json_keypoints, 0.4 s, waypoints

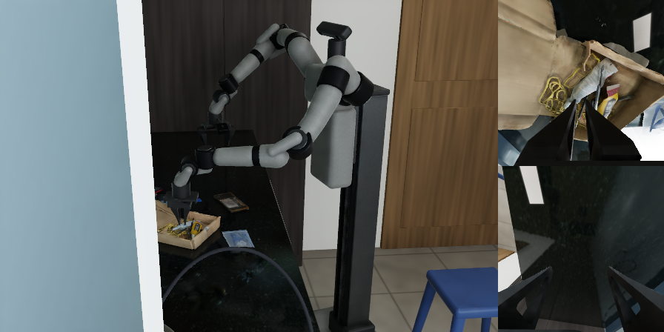R 292 -381 128, -3 0 -100, 100 0 -3, 90. L 551 69 37, 0 -2 -100, -93 37 -1, 14. Camera 935 1691 827, -33 -88 -34, -94 35 0
{"right": {"points": [294.7, -381.2, 248.4, 236.8, -380.9, 129.9, 346.3, -381.2, 127.0]}, "left": {"points": [550.8, 71.2, 156.7, 535.1, 75.5, 36.6, 567.0, 62.9, 36.9]}}

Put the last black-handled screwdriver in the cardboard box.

{"right": {"points": [294.4, -381.3, 248.2, 236.7, -380.9, 129.6, 346.0, -381.2, 126.8]}, "left": {"points": [550.1, 72.1, 155.8, 534.6, 79.0, 35.8, 567.1, 66.3, 35.9]}}
